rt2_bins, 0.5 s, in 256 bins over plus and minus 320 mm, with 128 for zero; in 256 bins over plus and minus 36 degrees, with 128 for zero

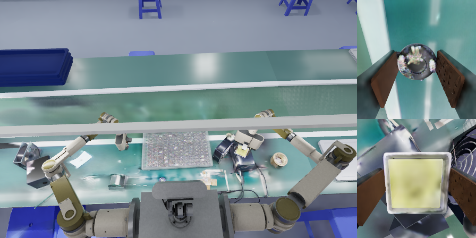R 429 -412 152, -18 11 -98, 51 86 0, 71. L 533 350 71, 0 0 -100, -100 0 0, 44. Camera -106 8 1372, 54 -2 -84, -4 -100 0

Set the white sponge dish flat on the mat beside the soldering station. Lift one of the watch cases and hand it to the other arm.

0 124 126 128 128 128 128 50 128 128 129 128 127 127 135
